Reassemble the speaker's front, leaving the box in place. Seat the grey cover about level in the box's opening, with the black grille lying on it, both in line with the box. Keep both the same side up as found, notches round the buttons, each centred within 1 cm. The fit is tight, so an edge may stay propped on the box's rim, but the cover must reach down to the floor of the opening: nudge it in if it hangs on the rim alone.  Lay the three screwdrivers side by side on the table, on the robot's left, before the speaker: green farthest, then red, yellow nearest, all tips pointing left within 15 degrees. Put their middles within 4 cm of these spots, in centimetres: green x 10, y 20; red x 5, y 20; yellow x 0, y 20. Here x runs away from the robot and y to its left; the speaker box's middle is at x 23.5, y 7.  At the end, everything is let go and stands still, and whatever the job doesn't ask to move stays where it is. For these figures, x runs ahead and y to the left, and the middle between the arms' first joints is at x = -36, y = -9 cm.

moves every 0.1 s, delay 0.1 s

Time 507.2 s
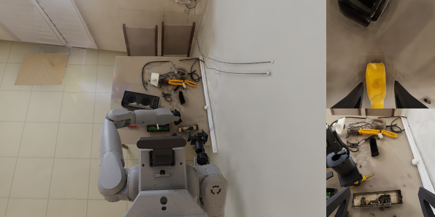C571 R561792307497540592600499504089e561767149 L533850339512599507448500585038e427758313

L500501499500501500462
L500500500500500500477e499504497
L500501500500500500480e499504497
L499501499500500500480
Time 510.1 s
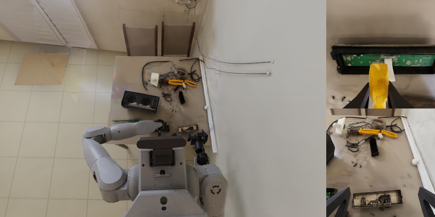C571 R561792307497540592600499504089e561767149 L497831320500599514400500501021e392768286

L473500489499480500490
L473499492500480500490
L471499493500480500490
L471500493500480500490e478490486
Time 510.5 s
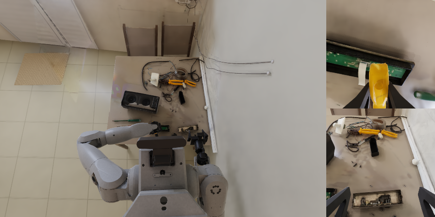C571 R561792307497540592600499504089e561767149 L485831315496599513405500469021e384768278

L470501495500480500490e478489487
L470501496500480500490
L470499501501480499490
L470501500500480499490
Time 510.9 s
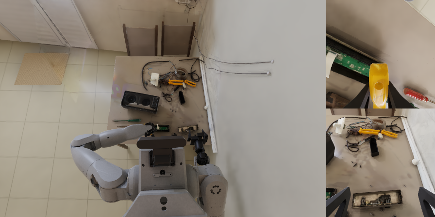C571 R561792307497540592600499504089e561767149 L474832313492599511418500443021e376765272

L469504497499480500490
L470505498499480500490
L471505502500480500490
L469505503500480500490e484489486
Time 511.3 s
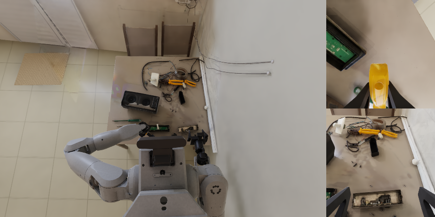C571 R561792307497540592600499504089e561767149 L462833313490599508437500423021e370762264

L469506503500479500490e485489485
L468505505500479500490
L469506506501480500490
L469507503500480500490
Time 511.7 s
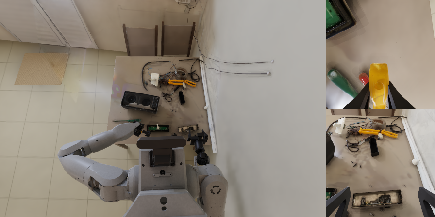C571 R561792307497540592600499504089e561767149 L451835314489599505462501408021e365759258

L469507501499480501490
L468507502500480501490e493501477
L472508503501480500490e496506476
L474512500500479500490
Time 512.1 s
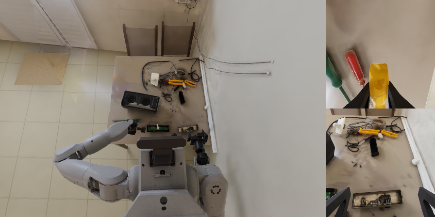C571 R561792307497540592600499504089e561767149 L440836315488599502485500401021e361757253

L482521494498486500490
L491522494498496501490
L498517499e508515489
L502512501e509516488
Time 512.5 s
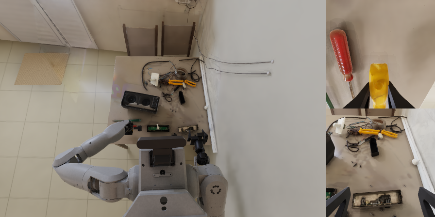C571 R561792307497540592600499504089e561767149 L432843315487599499504499400021e361760246

L502510501
L502512493
L501509497
L501506502e506510492
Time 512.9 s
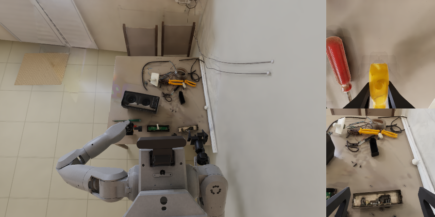C571 R561792307497540592600499504089e561767149 L432847315487599499503499400021e364764243

L502506502e507512490
L503508500
L504508493499500499516
L502503497500500499516
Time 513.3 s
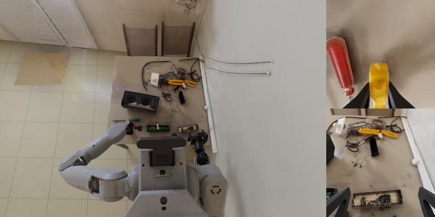C571 R561792307497540592600499504089e561767149 L432849317487599500503501400021e366767241

L501499501500500499514
L501498502
L501498503
L501498503
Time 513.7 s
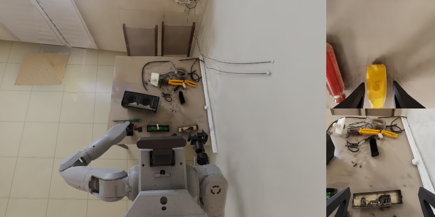C571 R561792307497540592600499504089e561767149 L432851314488599499503499400035e366767240

L500499502
hold
hold
hold
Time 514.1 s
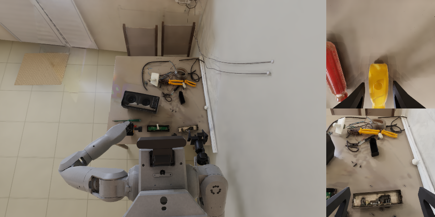C571 R561792307497540592600499504089e561767149 L432850315488599499503499400035e366767240

hold
L500494500
L500489500
L500474500
L498462501e492491498
L497456498502499501526e490489495
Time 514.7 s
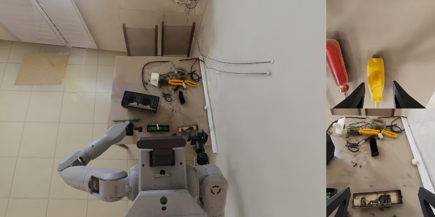C571 R561792307497540592600499504089e561767149 L433846314489599498503498400035e365766241

L498459492502500501526
L500464477498500500540
L499463479499500500532
L497476490501500501519
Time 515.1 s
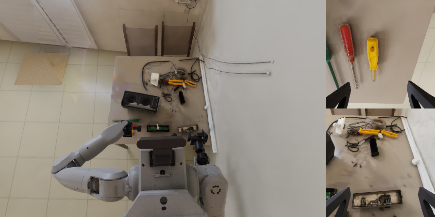C571 R561792307497540592600499504089e561767149 L433827311489599499503499400078e360759240

L497492498501500501505
hold
hold
hold
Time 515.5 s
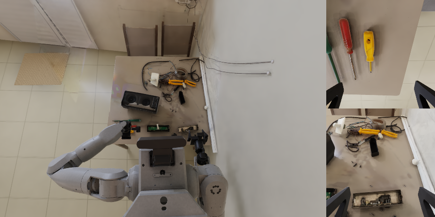C571 R561792307497540592600499504089e561767149 L432822309488599499503500400089e357755239

hold
hold
hold
hold
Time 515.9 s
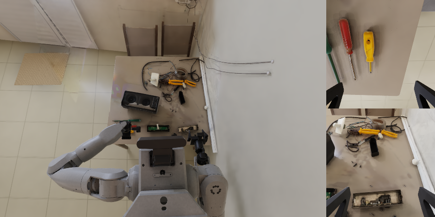C571 R561792307497540592600499504089e561767149 L432822309488599500503500400089e357756239

hold
hold
hold
hold
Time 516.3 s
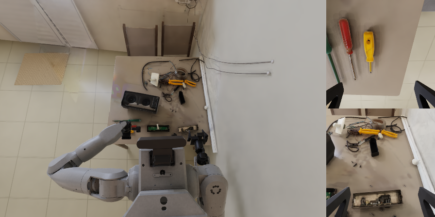C571 R561792307497540592600499504089e561767149 L432822309488599500503500400089e357756239

hold
hold
hold
hold
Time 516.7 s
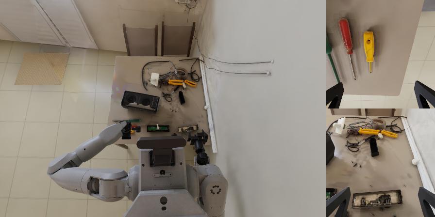C571 R561792307497540592600499504089e561767149 L432822309488599500503500400089e357756239

done
